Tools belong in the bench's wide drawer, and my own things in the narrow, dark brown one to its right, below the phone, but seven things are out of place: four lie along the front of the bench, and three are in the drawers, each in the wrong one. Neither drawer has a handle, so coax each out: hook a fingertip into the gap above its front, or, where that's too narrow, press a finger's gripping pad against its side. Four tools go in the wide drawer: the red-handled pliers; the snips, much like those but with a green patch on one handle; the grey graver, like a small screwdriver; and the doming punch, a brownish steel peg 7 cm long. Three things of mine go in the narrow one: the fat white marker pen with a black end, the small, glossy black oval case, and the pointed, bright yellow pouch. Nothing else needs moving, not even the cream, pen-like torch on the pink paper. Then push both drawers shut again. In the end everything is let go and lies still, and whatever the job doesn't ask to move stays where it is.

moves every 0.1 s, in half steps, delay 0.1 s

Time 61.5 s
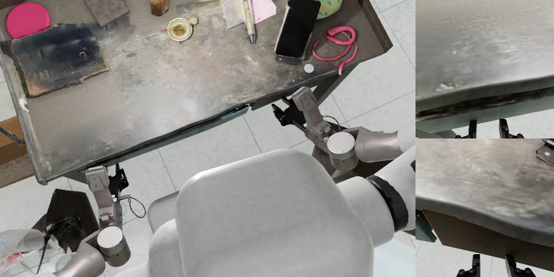C578 R555783340451558565580500560030e628676295 L434784291483559579598500521027e406685204

R499496504 L496496507
R499496504 L496496507
R499496504 L496496505
R499496504 L496496505
R499496504 L496496505
R498496506 L496496505
R498496506 L496496505
R499496504 L496496505
R501492496502500501506 L501490498502500501509
R506486487502500501506 L503486488502500501509
R513478468500500500519 L510476472502500501521
R520476452498500499517 L517474455500500500516
R524478436496498499525 L527476441498500499524
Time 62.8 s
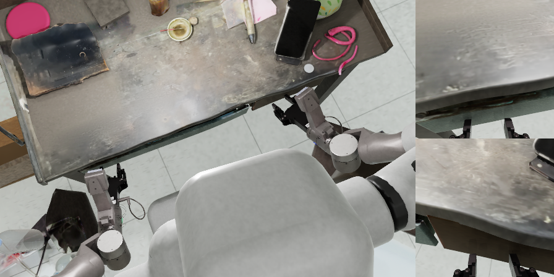C578 R556779338451556567580499559043e630674294 L435779289482556581598501521044e405684203

R526480432496498499517 L528476439496500499516
R520488443494498498516 L524484451497500497516
R515496454494498498509 L517490463497500497509
R510500472497500497505 L511498476497502497505
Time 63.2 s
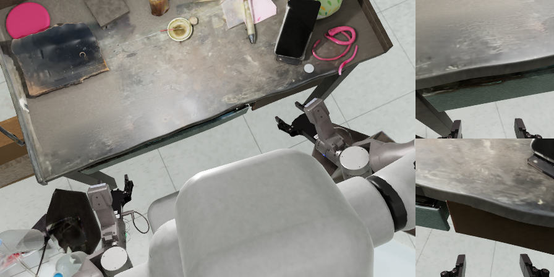C578 R560774330450556566580500560066e633670293 L438774280482556581598501521067e404680199

R508506479 L508502486
R505508483 L505504491
R504508485 L507504491
R504508485 L505504491
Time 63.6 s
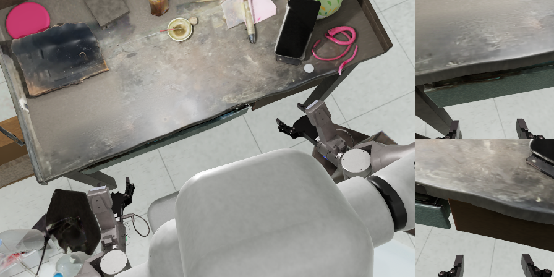C578 R560773329451556567580500559068e633669292 L439774279483557581598500521070e404679199

R504508485 L504504493
R503506488 L504502495
R502502494 L503502497
hold
